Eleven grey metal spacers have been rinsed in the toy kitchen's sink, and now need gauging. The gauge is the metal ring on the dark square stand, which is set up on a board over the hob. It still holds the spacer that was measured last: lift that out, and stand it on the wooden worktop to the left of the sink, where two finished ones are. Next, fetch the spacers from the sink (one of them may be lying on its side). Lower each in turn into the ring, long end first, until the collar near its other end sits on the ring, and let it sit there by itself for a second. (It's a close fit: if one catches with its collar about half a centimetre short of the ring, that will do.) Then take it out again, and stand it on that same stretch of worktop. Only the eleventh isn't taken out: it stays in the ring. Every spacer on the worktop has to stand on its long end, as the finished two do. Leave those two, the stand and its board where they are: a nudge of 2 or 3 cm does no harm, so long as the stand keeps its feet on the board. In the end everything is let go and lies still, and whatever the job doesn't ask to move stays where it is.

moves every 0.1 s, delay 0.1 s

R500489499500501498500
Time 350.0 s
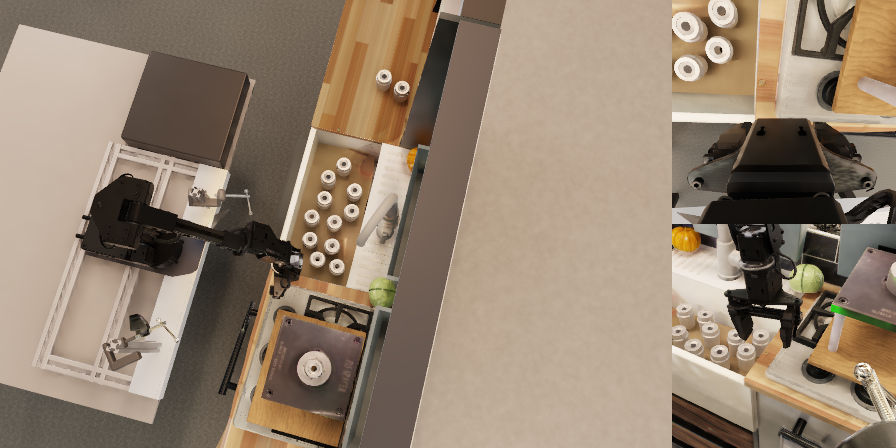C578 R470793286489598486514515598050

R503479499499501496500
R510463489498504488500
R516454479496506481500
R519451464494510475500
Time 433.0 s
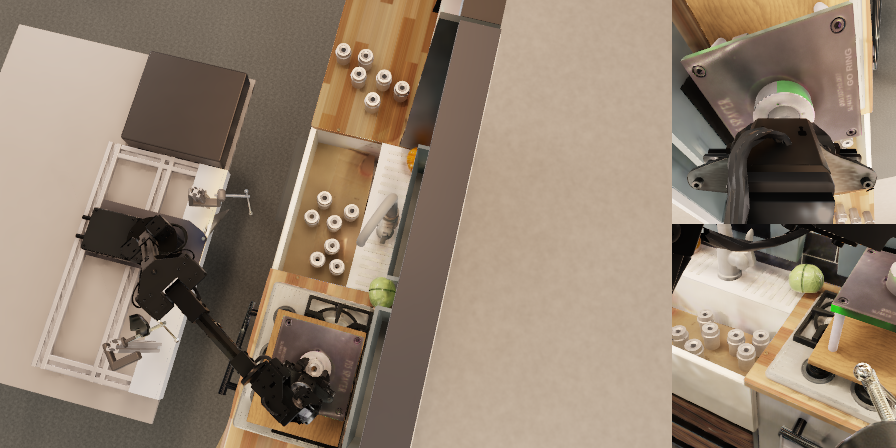C578 R488768243516594530585503447030

R499512502
R499514503
R499509502
R499506502
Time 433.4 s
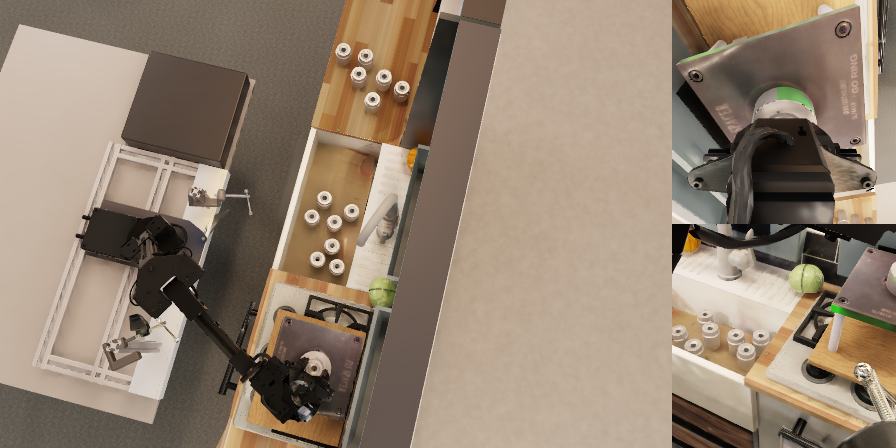C578 R487769243517594528585501447030

R500505502
R500505502
R499505502
R500505502
R500504502
R500504502
R500504502
R500503501
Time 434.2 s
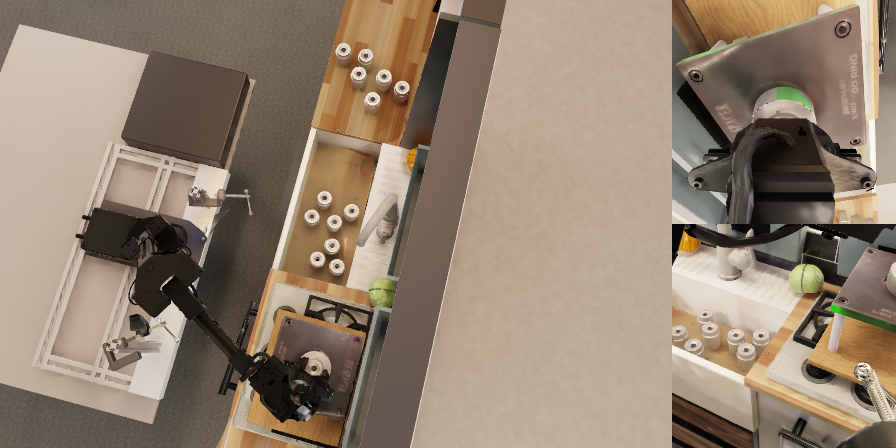C578 R487769244518594528584500446030

R500503501
R500503501
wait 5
R500501500500500501521
R499501500500500501521
R500501500500500501518
R502498500
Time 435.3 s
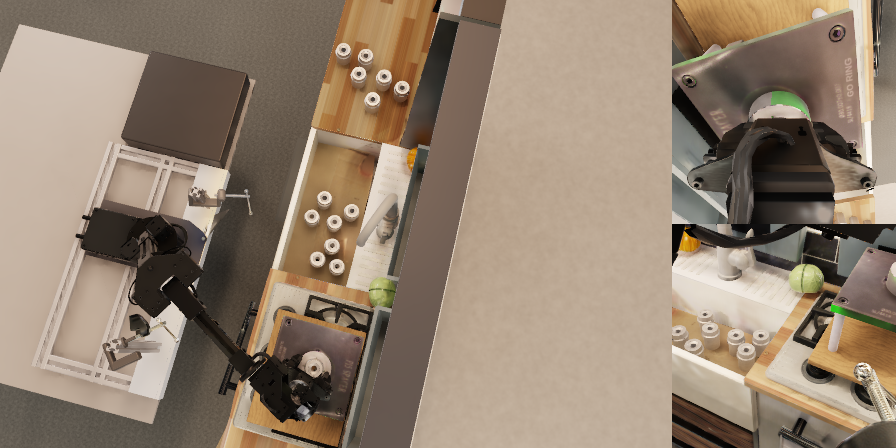C578 R486770244515595528585502447048

R502498499
R502498499
R502498500
R503488499496496497500
R503478500492492496500
R502478500486484495500
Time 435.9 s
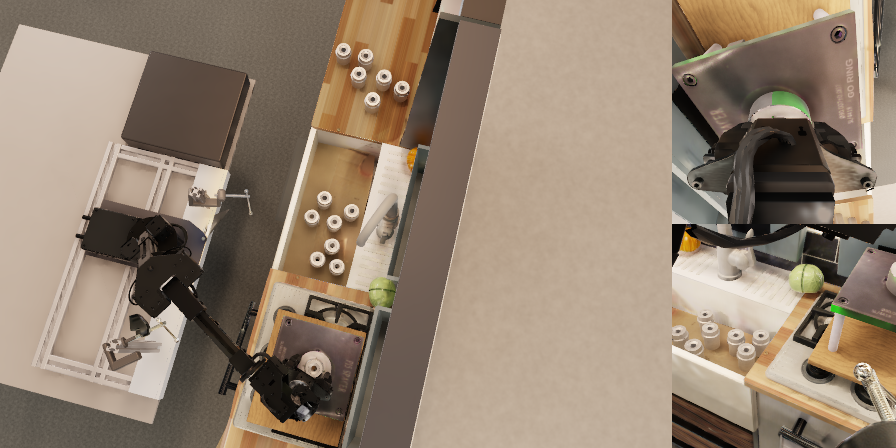C578 R486770243515595527586501449049

R502479502481478494500
R504481505483480495500
R504483507486483496500
R503487505486483496500
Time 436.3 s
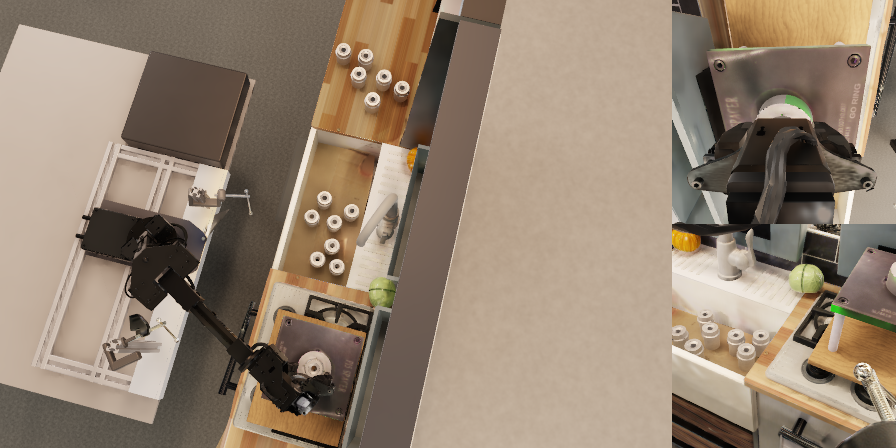C578 R486767241514598512595490472049

R502488505485482496500
R503487506482479495500
R503488506479475494500
R503488507479474494500
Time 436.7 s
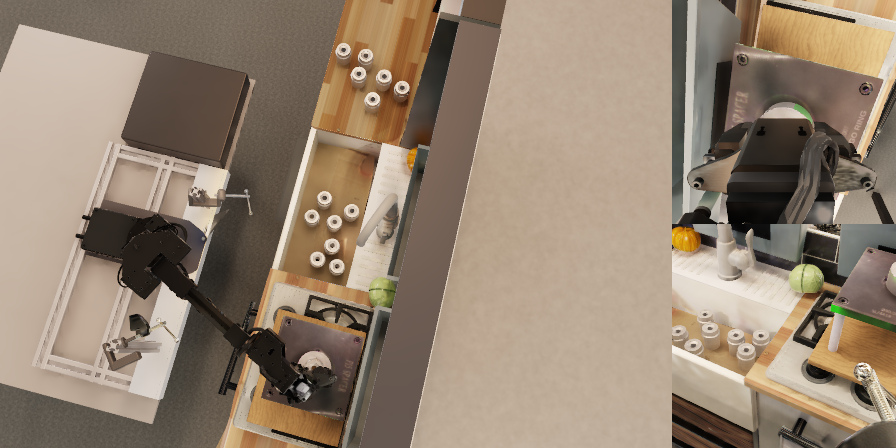C578 R487767241518598492598482506049

R503487507479474494500
R502486507479476494500
R502487507481477495500
R502487507485482496500
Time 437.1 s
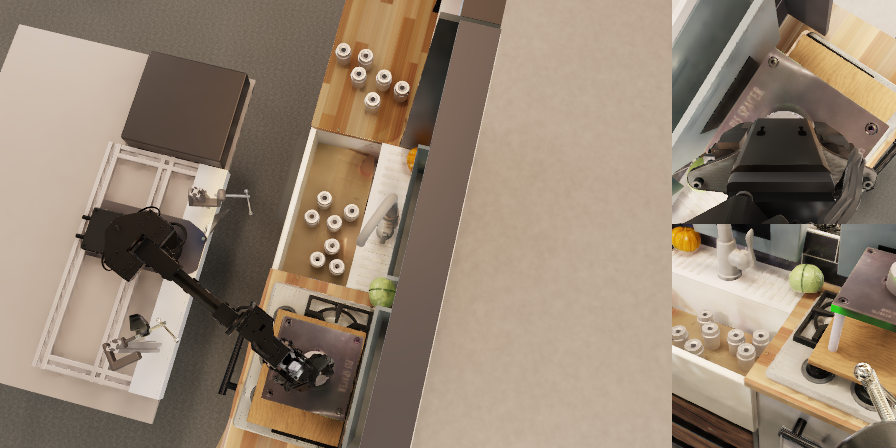C578 R487766241530592474589484543049

R502489506488487496500
R502491504486484495500
R502493504483479494500
R501496504483480494500
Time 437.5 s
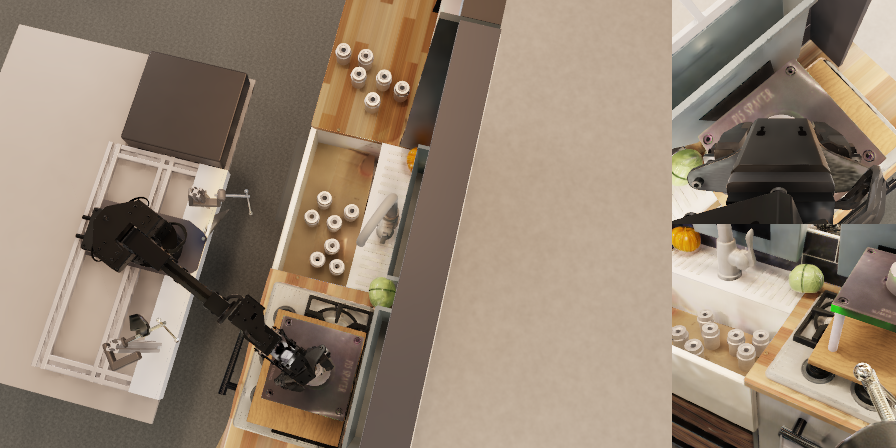C578 R488766241539586466578490562049

R500499504484482495500
R500504503491489497500
R499507503497496498500
hold
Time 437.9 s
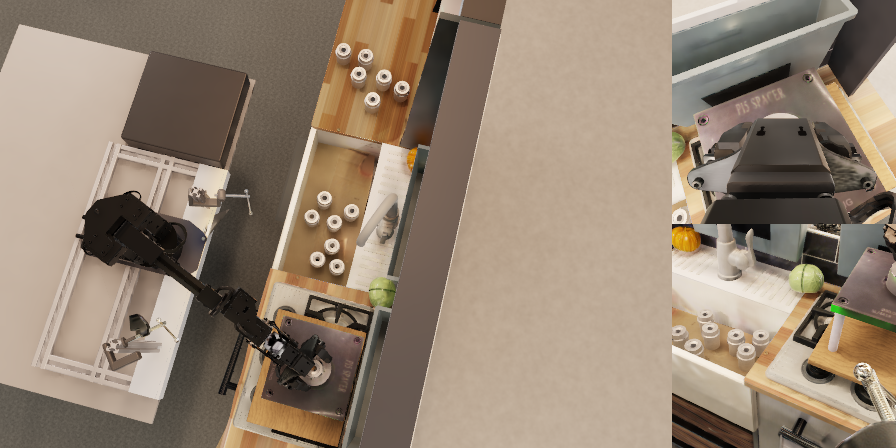C578 R489769242549578462562499578049

R499498502
R498496501
R499496502
R499496502
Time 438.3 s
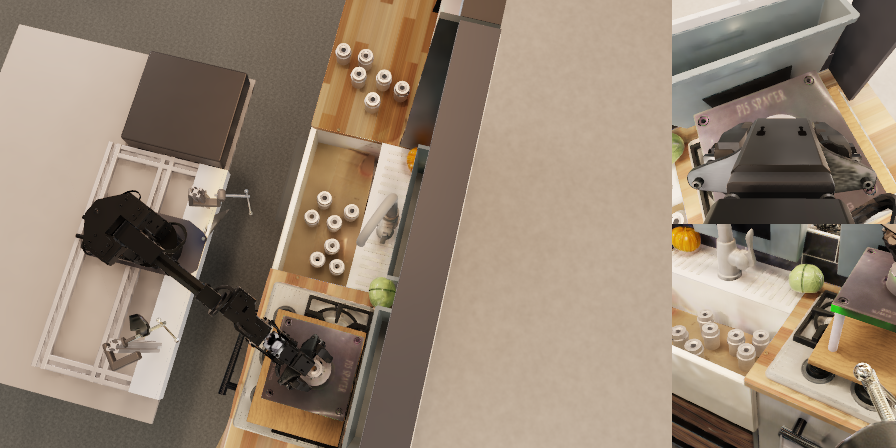C578 R489769242551577461562500579049

R499496502
R499497501
R499497500
R499498500
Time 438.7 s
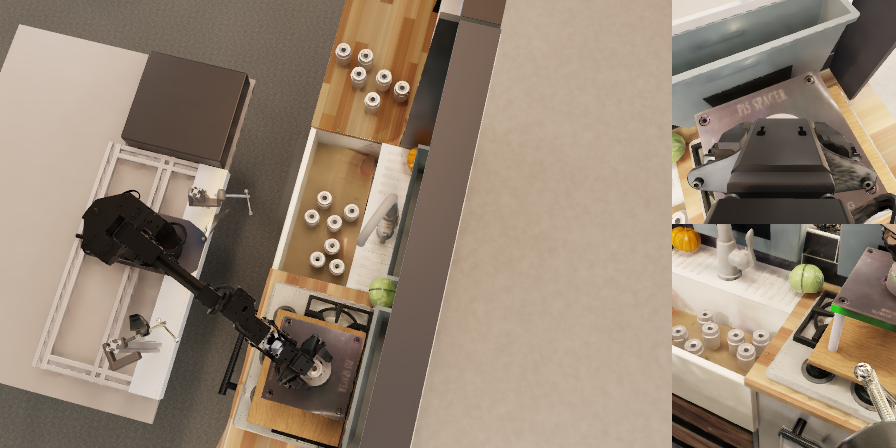C578 R489769242551577461562499579049

hold
R500499500500500500460
R500499500499500500460
R500500500499500500464
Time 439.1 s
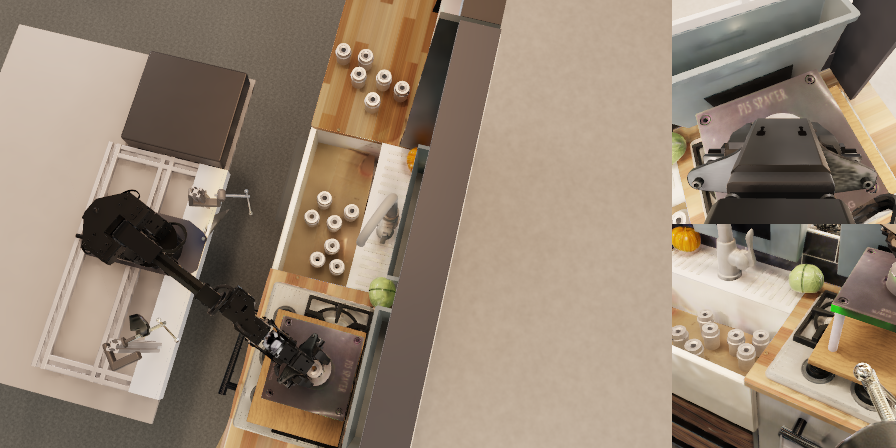C578 R489769242551577461562499579035

R500500500500500500467
R499501499500500501467
R500500500500500500467
R501488500499500499490
R502476499498500498490
R502471499
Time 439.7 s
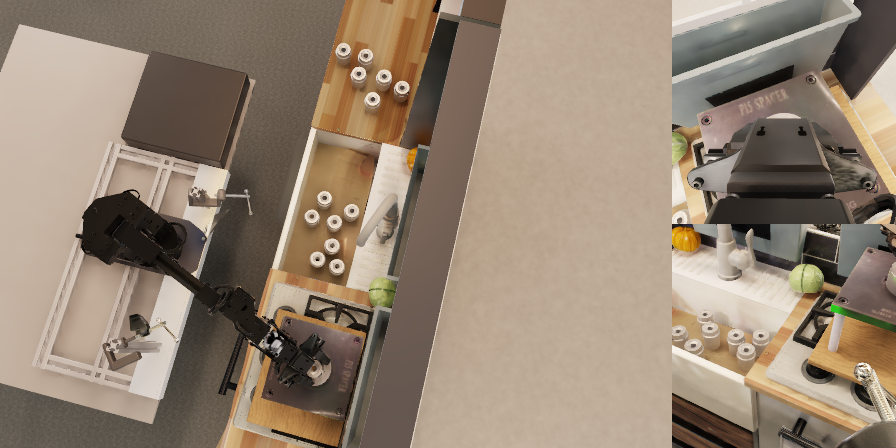C578 R489769243551577462561499579034

R501468500
R501465502498499497490
R501464504497498497490
R501471521497496497490
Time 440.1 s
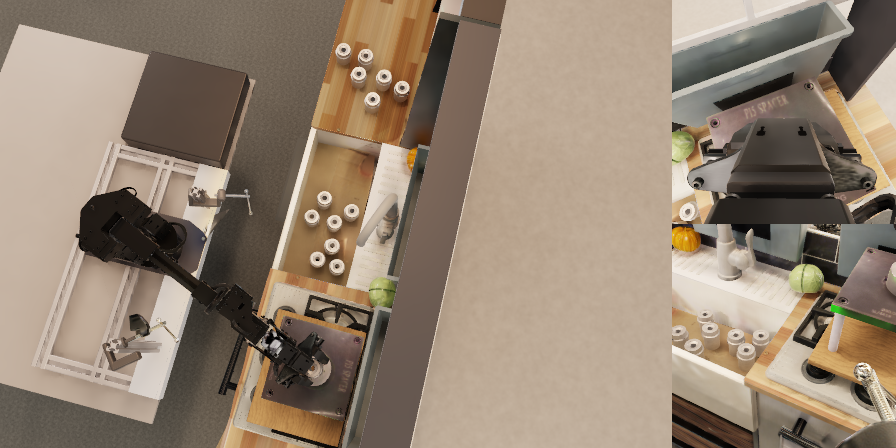C578 R488762243549579463561499579034

R502476538497494496490
R504489558498490496490
R505499570499486497490
R506504573498484497490
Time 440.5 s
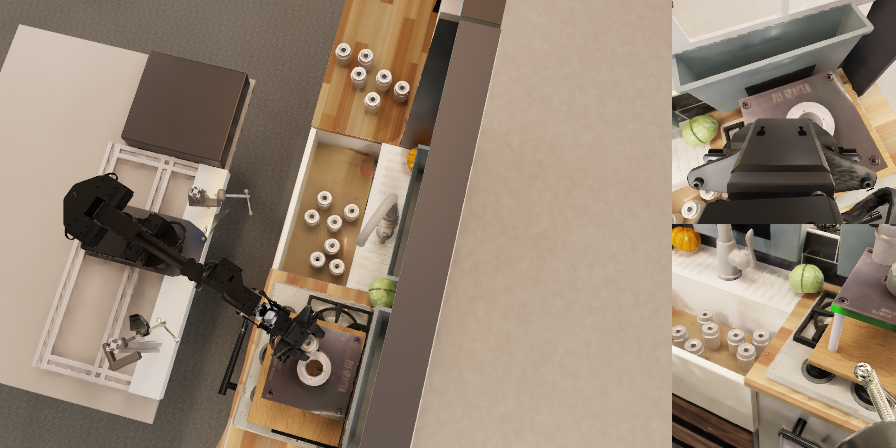C578 R487760260552579467554500584034

R507506573498482496490
R510506573499481495490
R511508573500480496490
R514509573499479497490
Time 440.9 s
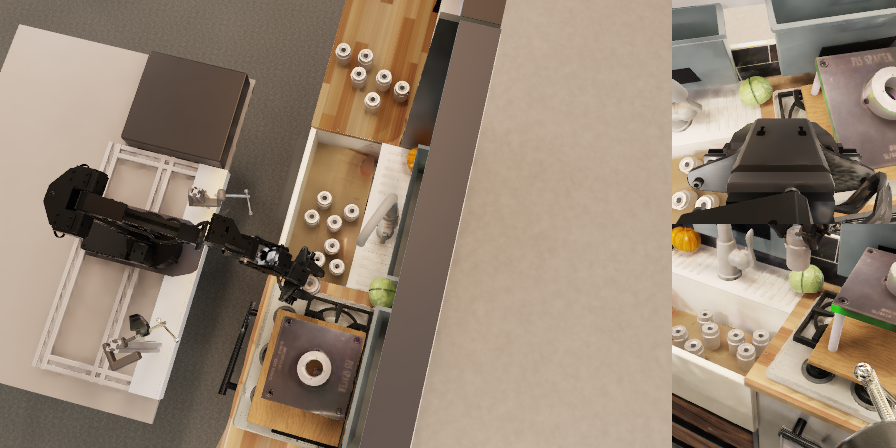C578 R489765282558578476538500592034

R516510574499479497490
R520512574500478497490
R520515574501478498490
R523516572501479499490
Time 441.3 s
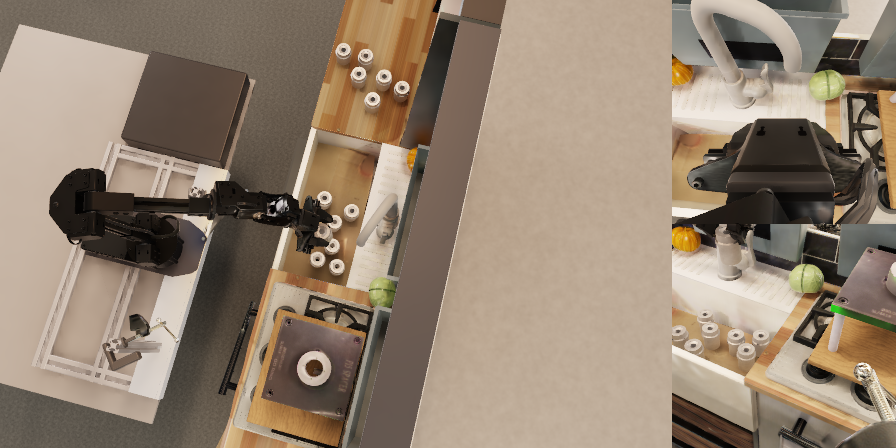C578 R495773310563577493511500599034

R527514571500479498490
R531511570501480497490
R532513569501480498490
R534512567501481498490
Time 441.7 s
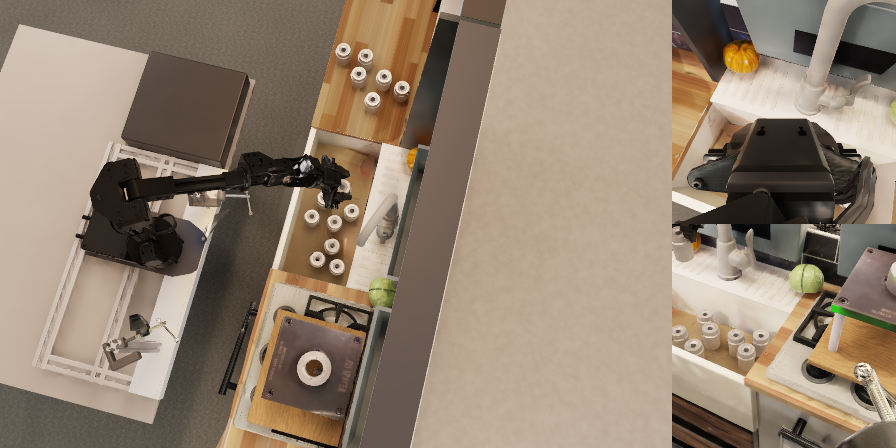C578 R506780334563577509487500599034

R535513565501483498490
R535513561501485498490
R532515557501487498490
R528517552501489498490
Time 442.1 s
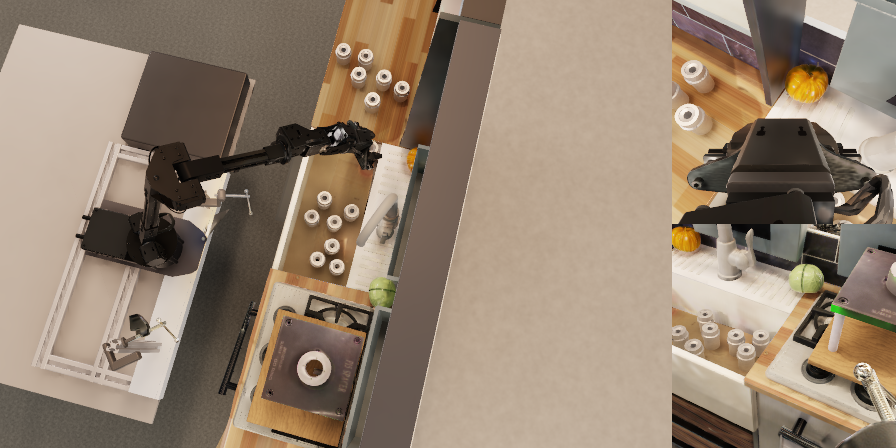C578 R520786354561577521468499595034

R526519549501490499490
R518519536501493499490
R511519526501495498490
R504517515501497499490
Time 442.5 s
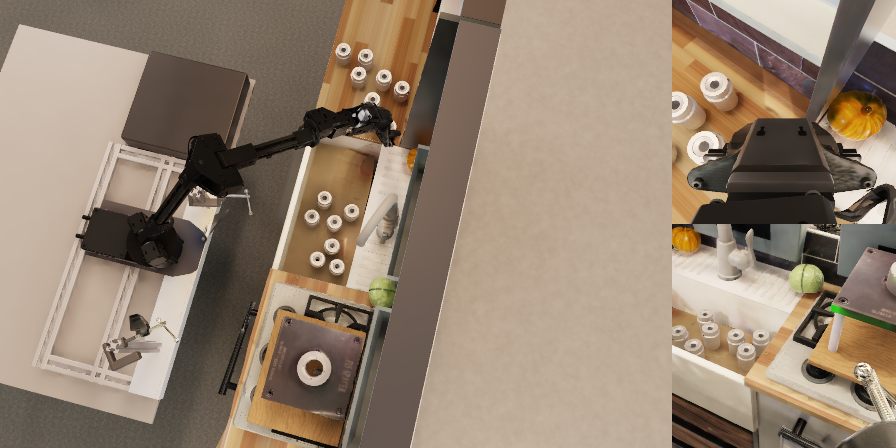C578 R528797366557578525460500592034

R502512510
R501502508501498498490
R501497507
R500497507
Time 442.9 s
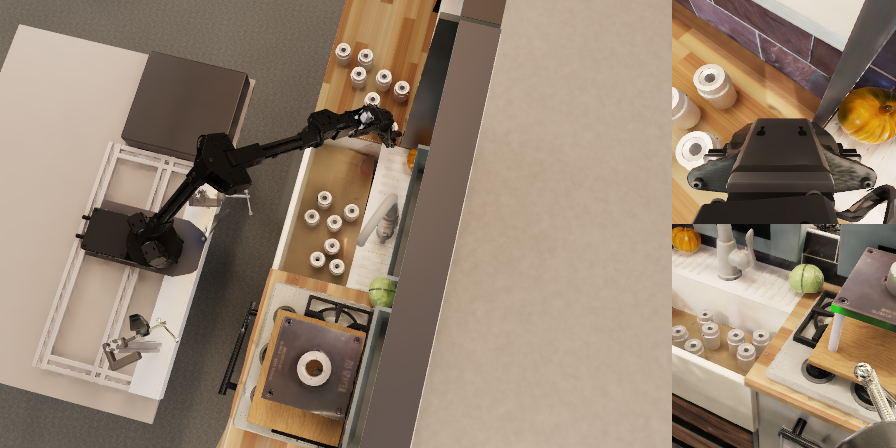C578 R529799367558577526459500591034

R500496507
R500495507
R500495507
R500495506
R500498505
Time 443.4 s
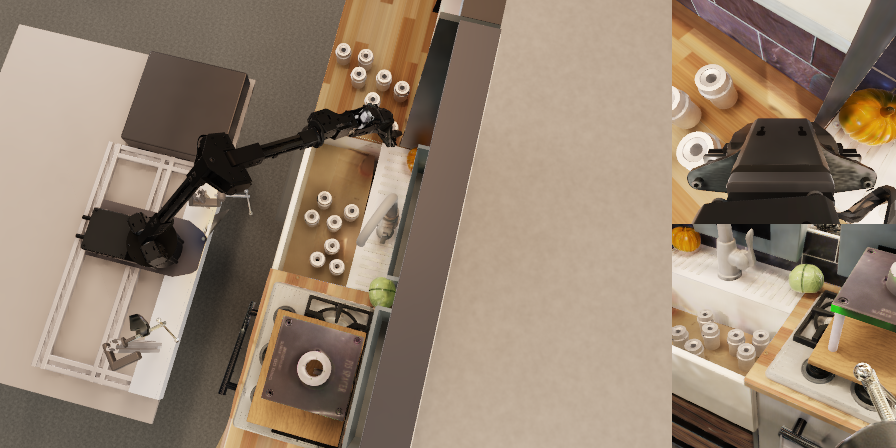C578 R529799367558577527458500591034

R500498504
R500498502
hold
hold
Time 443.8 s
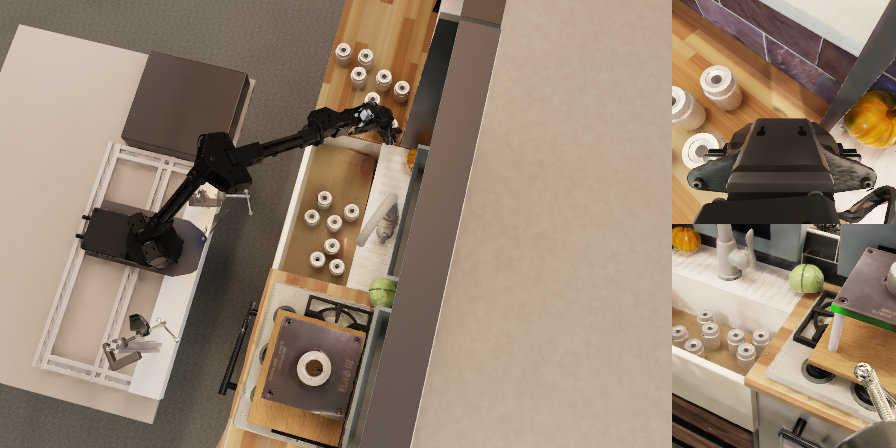C578 R528799368558577527458500591034

hold
R500500499500500500515
R500499500500500499515
R500499500500500500513
R501500498
R501501497
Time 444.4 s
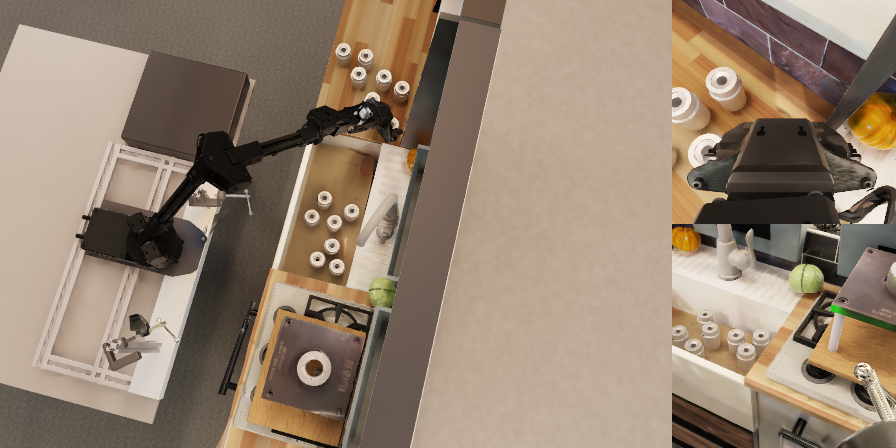C578 R528799369558576528457499590047

R500501498
R501501498
R500492497
R499483496499500502500
R494479490498502506500
R491479484498503507500
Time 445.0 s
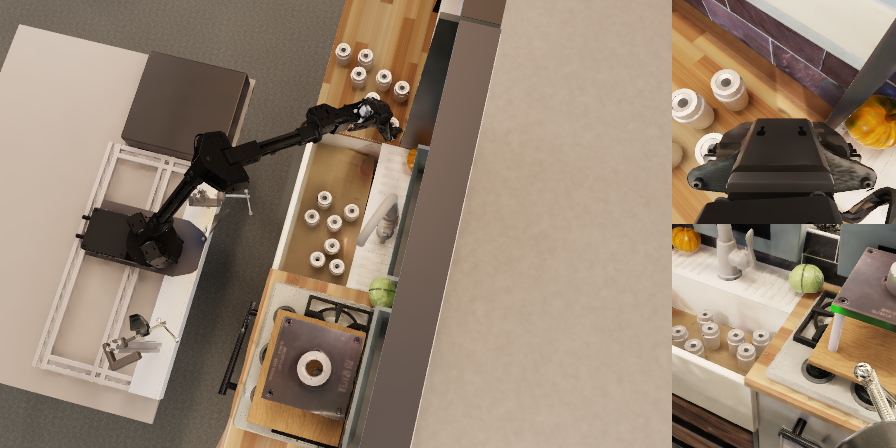C578 R527794369555579527457500590047

R480492472497504512500
R471505463495505517500
R464518452492508524500
R463522446491510528500
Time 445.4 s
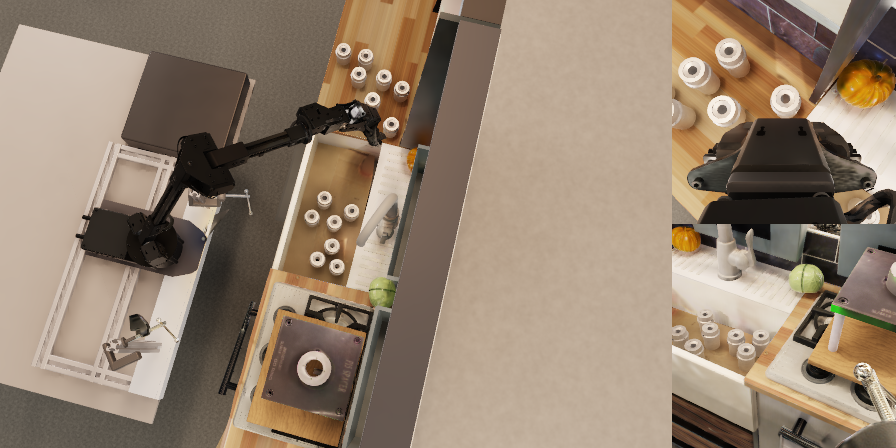C578 R515794360537591519460497592047

R463522446490510529500
R463522447490509530500
R462523447490509530500
R461524447489510530500
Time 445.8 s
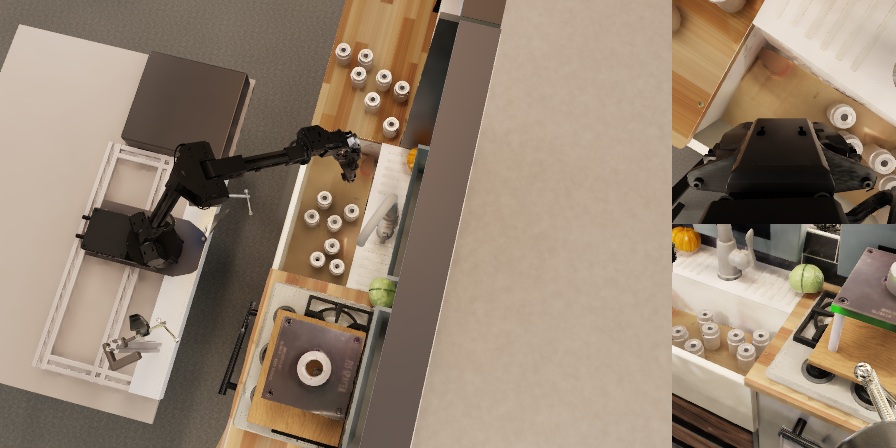C578 R500801344503600505469496595047

R464524450491509526500
R467524455492508522500
R475528464494506516500
R484530474496505511500
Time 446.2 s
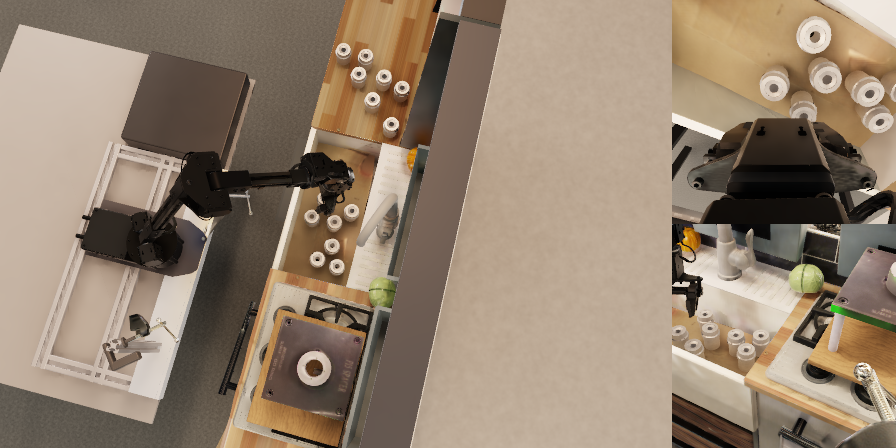C578 R486810327470595495480498598047

R491525484497504507500
R496521490498503505500
R497513493499503503500
R498508493499503502500
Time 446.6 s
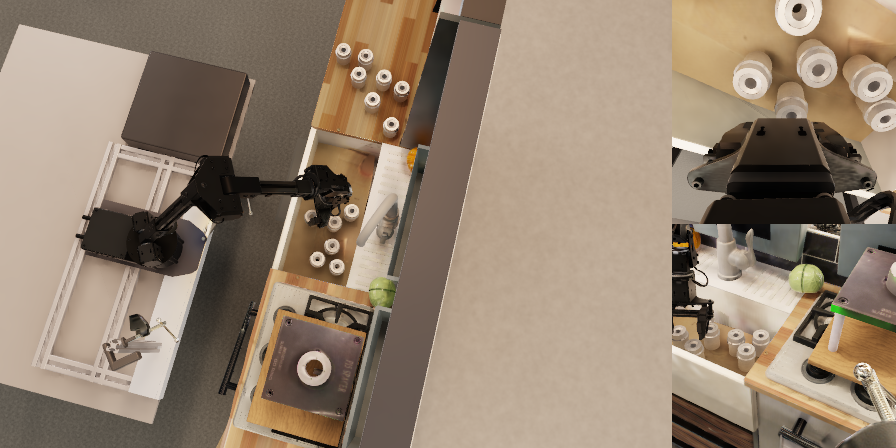C578 R484816325464593494481499598047

R500503493
R500503494
R499503494
R499504493
R500503495
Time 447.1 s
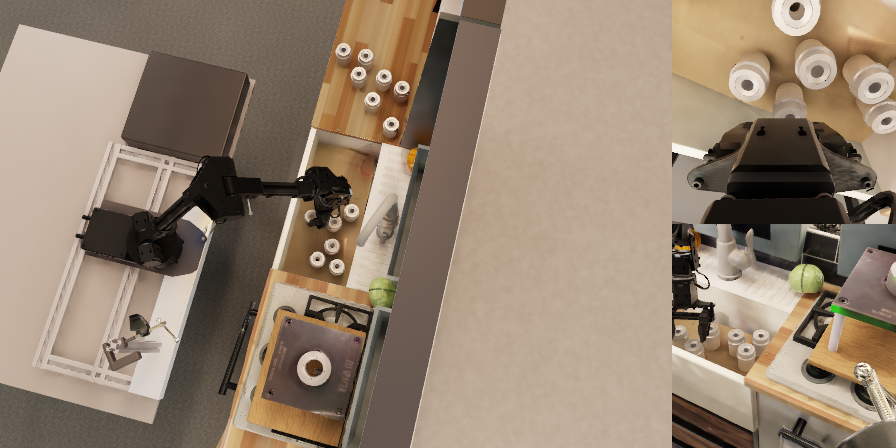C578 R484817324464593494482499598047

R499502497
hold
hold
R498506498
R497513497500498500500
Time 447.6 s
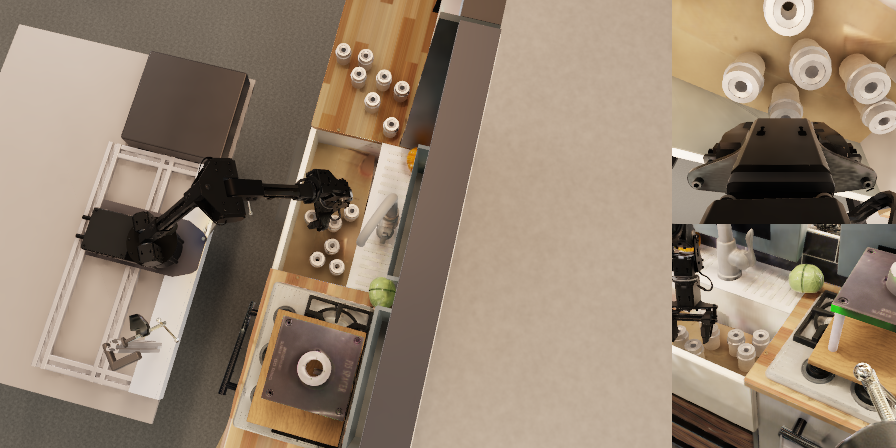C578 R484817324464593494483499599047

R498515498
R499514500
R500507501
R501502501
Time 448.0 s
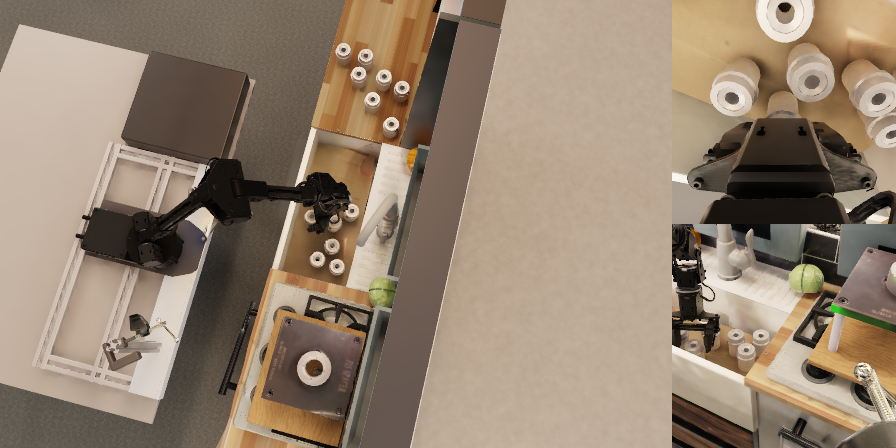C578 R483823323463593494483500598047

hold
hold
R500499501501500499460
R500499501501500499460
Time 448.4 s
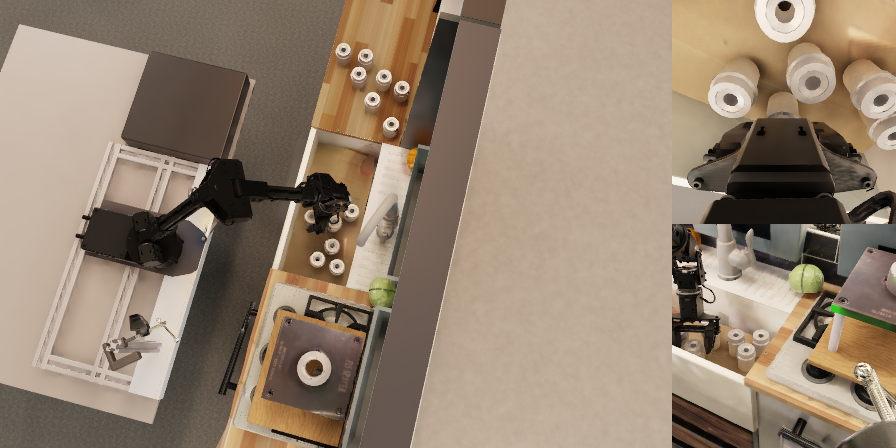C578 R483823323463593494483500598034

R501500500500500500466
R501499501500500499467
R499500500500500500467
R501487499
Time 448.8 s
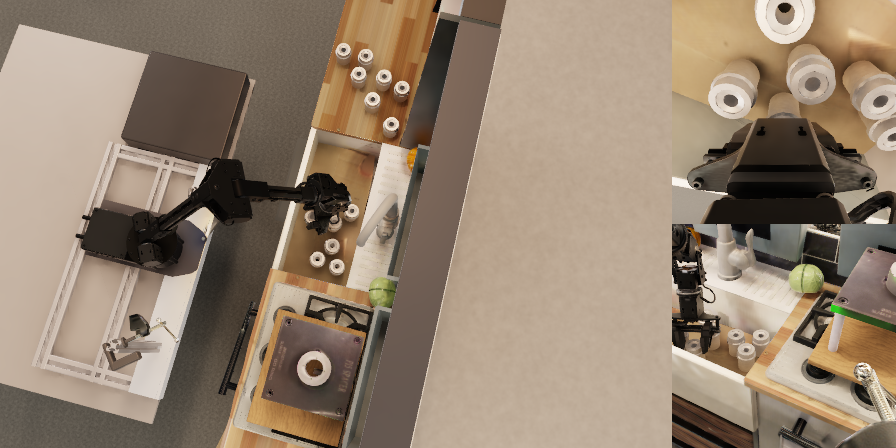C578 R483823323463593494483500598034

R503474499499500499490
R501464499
R502456500
R501453497500507498490
R500451493500513498490
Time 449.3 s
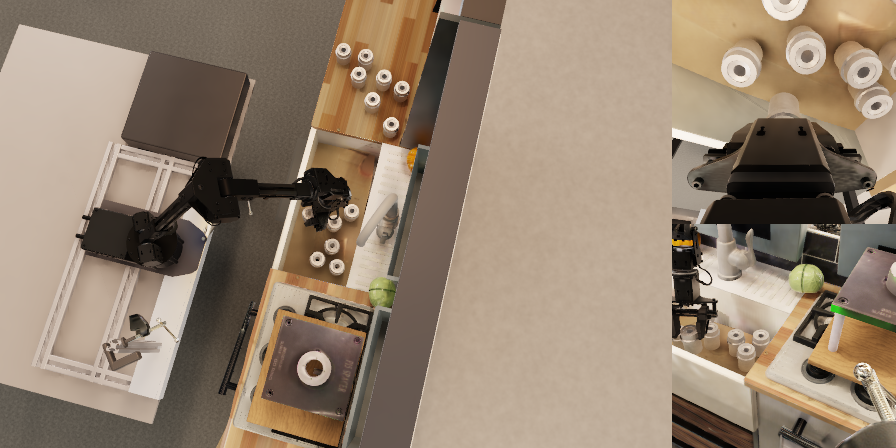C578 R482811323461592493482500598034

R500447479500524498490
R499445469501531498490
R499450462501535497490
R499455460500536497490
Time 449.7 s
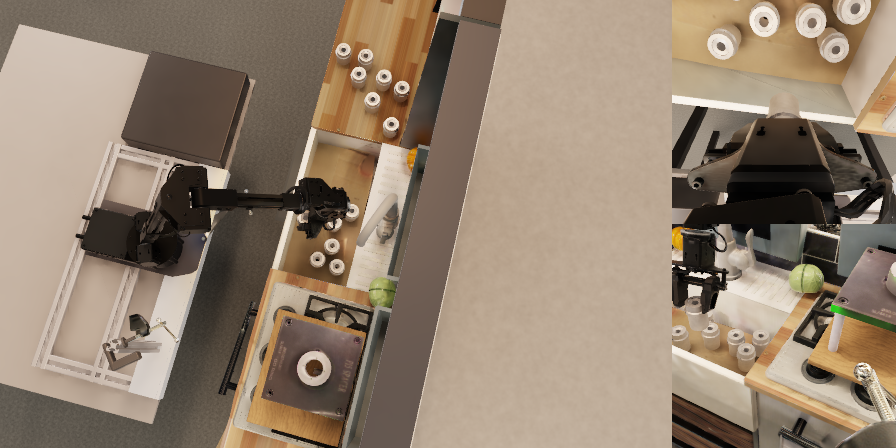C578 R481791313461592506519501598034

R499460462499536498490
R499463463499536497490
R500465463500536497490
R500466463500536498490
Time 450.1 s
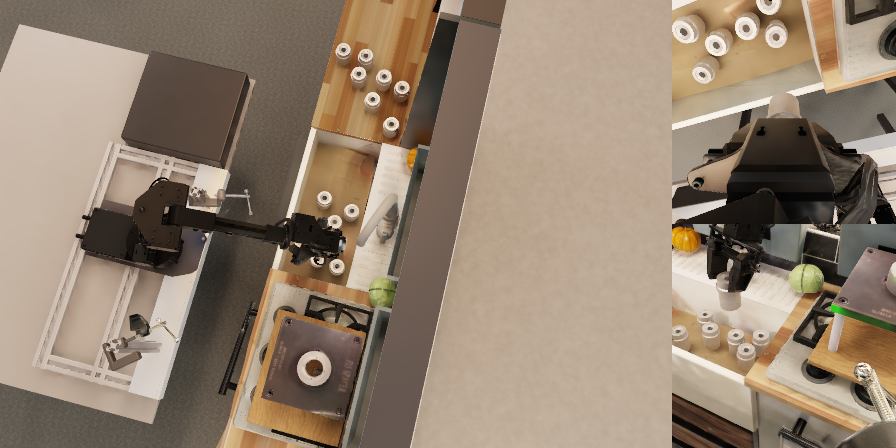C578 R480779299468592522563503578034

R501468462500536498490
R501470462499535498490
R502471460499535498490
R502472460500535498490
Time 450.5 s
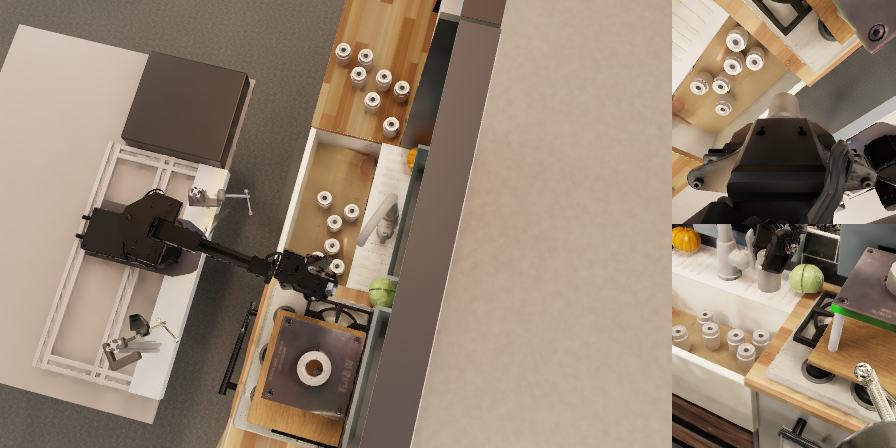C578 R481770287480593531589504545034

R502473458499535497490
R503475457499535498490
R505477454500535498490
R507479451500535499490
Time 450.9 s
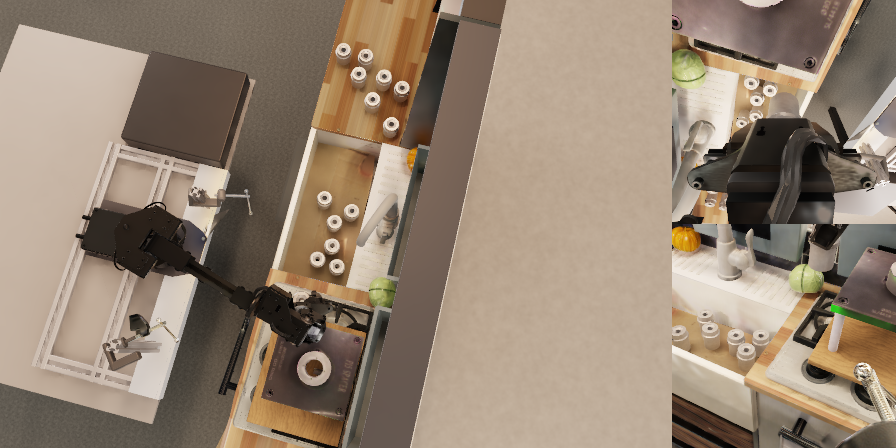C578 R484759269500594534600502493034

R507483448500532499490
R507487449500528499490
R507497456500522499490
R506505463500517498490
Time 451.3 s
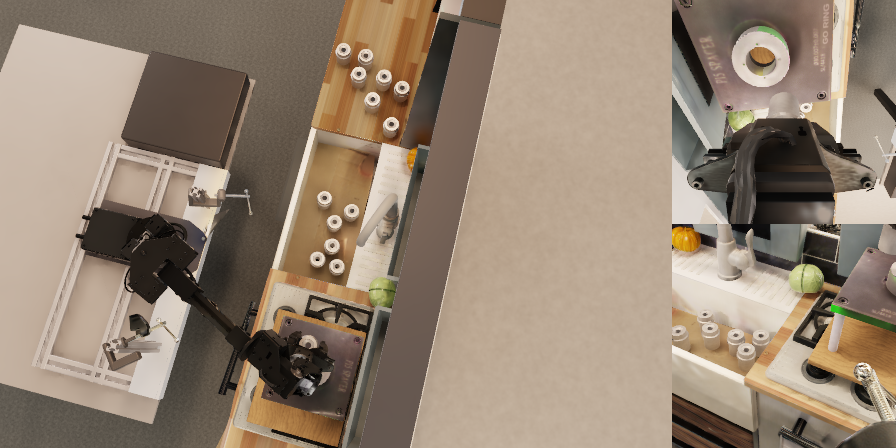C578 R487755250513594530590501456034

R503510479500510499490
R501511490499505499490
R500505497
hold
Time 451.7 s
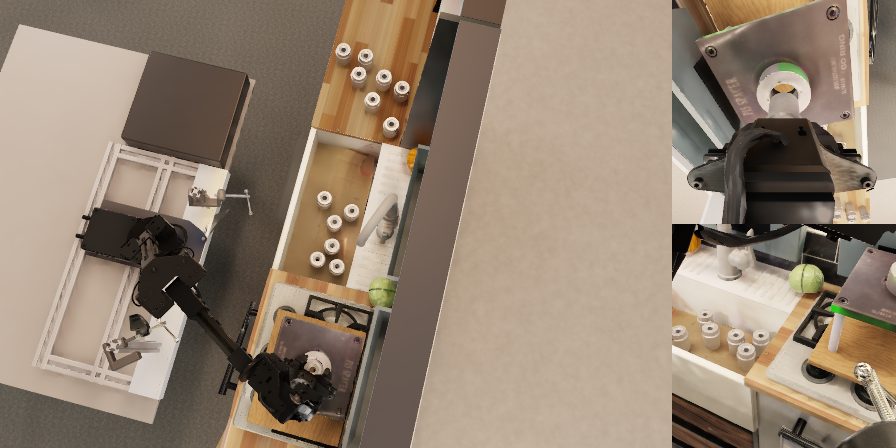C578 R488759245517594529585501448034

R499496501
R499497500
R499496500
R499497500
R499497500
R499498500
hold
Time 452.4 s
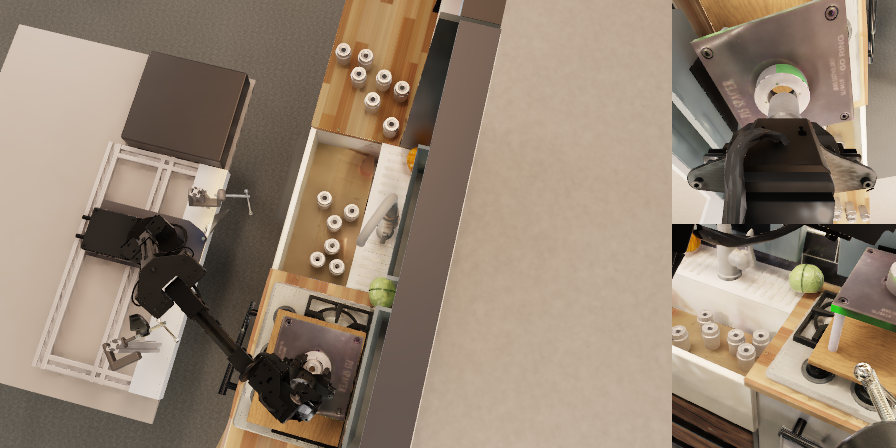C578 R488759245517594529585501448034

hold
hold
hold
R501505501
R503509503
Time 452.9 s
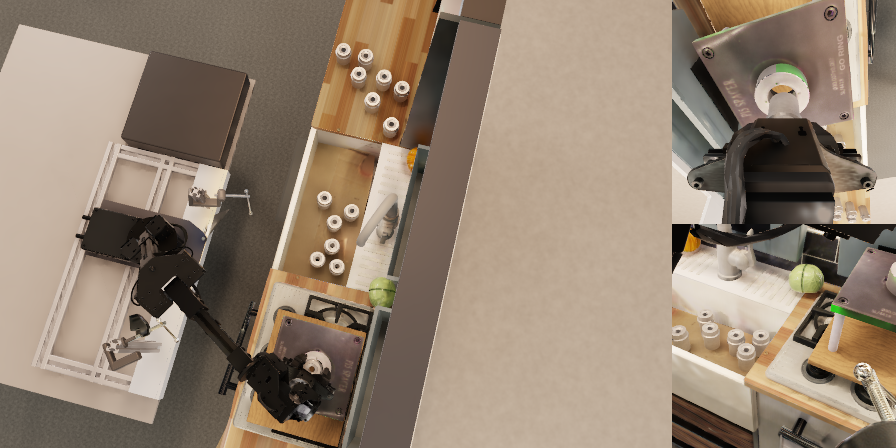C578 R488759245518594528585500447034

R501511503501499501490
R500512502
R501512502501500502490
R500513502
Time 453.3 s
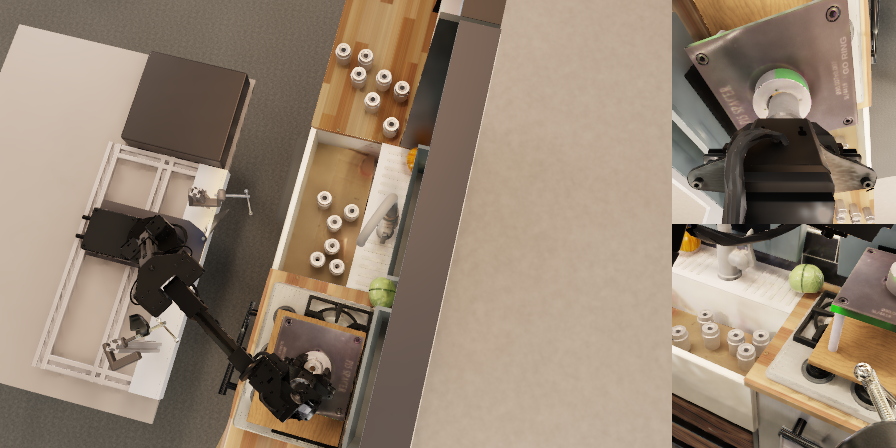C578 R488763245517594529584501446034

R499516502
R498521503501498503490
R498519503501498503490
R498518503
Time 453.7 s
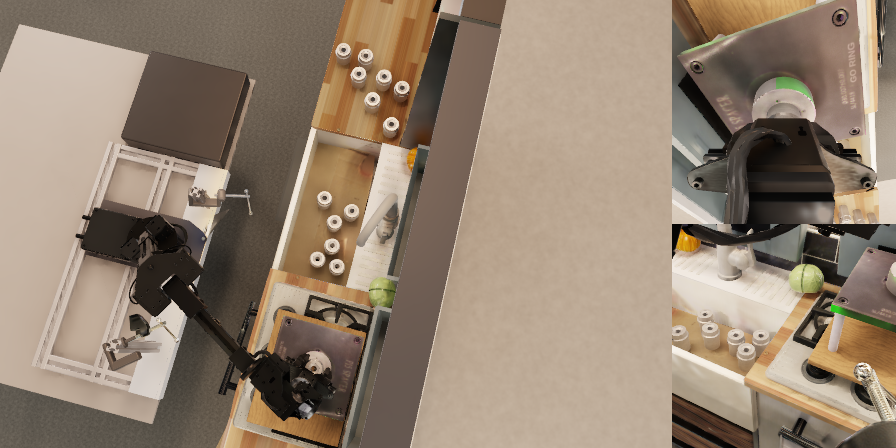C578 R488768245518594529584501445034

R499512503
R499510503501498502490
R498508502501498503490
R499508502502499503490
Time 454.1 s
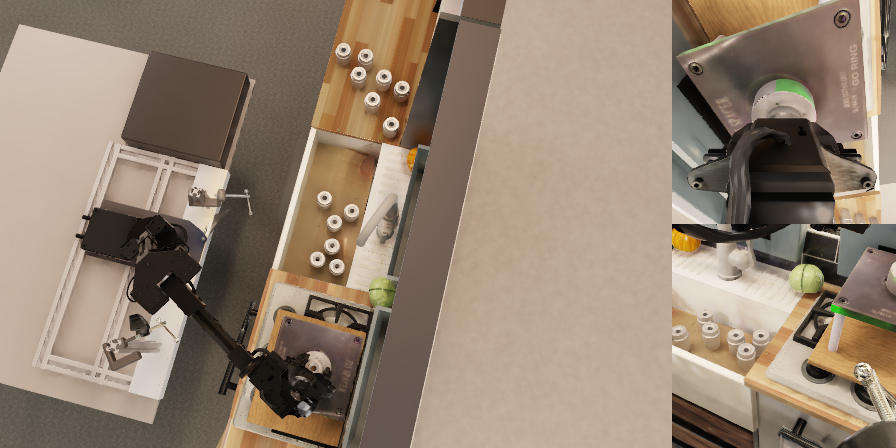C578 R488769245519594527584499445034

R499508502502499503490
R499507502501498503490
R499505502
R499503502
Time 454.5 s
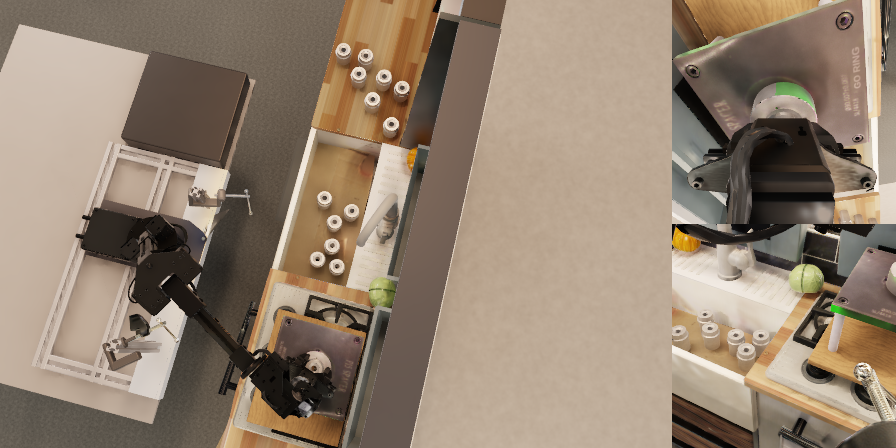C578 R488770245518594528584500446034

R499502502
R499502501
R499502501
R499502501
hold
R499501501500500501517
R499501500500500501517
R499501501501500500514
R504500500
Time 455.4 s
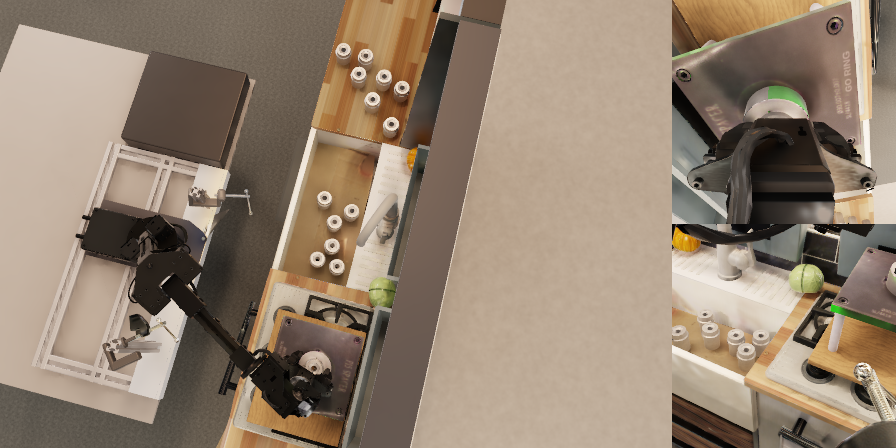C578 R486770245514595528585503447048

R504500500
R503500500
R502500499
R503489499495496498500
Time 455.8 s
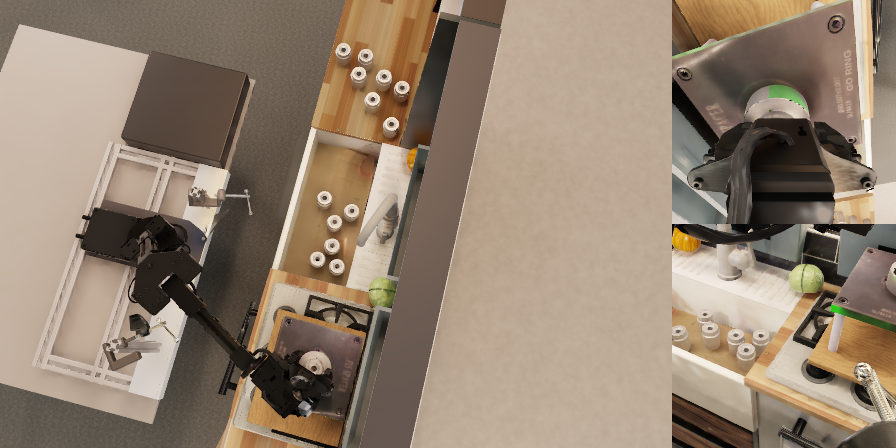C578 R487770245515595529585502447048

R503477499491491496500
R503477499485483495500
R502481499480477495500
R504484502477474495500
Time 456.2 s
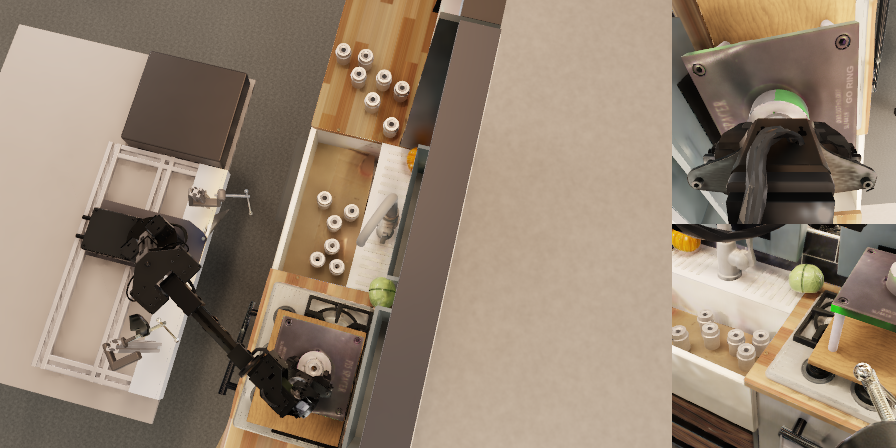C578 R486768243514597519591495460048

R505487506477473495500
R505490507478473495500
R504490505478474495500
R503490505478474495500
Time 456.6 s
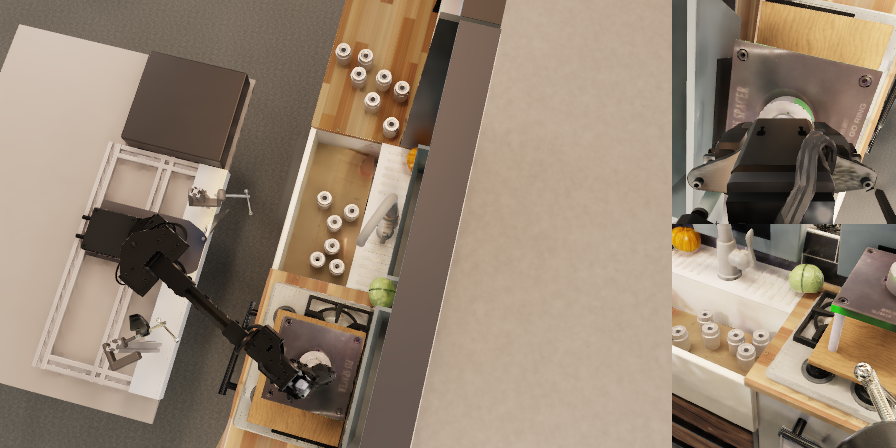C578 R487765242518598495598482499048

R503491505478473495500
R504491506478473495500
R504491505478474495500
R503493505479474495500
